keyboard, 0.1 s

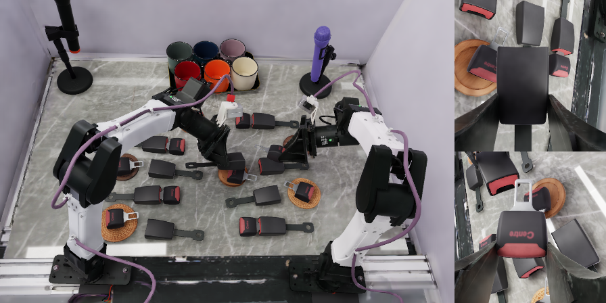R 209 816 468, -93 36 9, 28 54 79, 50. L 45 828 452, 80 55 -22, 16 -55 -82, 48. Camera 963, 5 87 49, 100 -6 0

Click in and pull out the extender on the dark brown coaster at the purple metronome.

R> d8 f7 w8 i2 l1 x43 L> d9 f7 w10 i2 x44
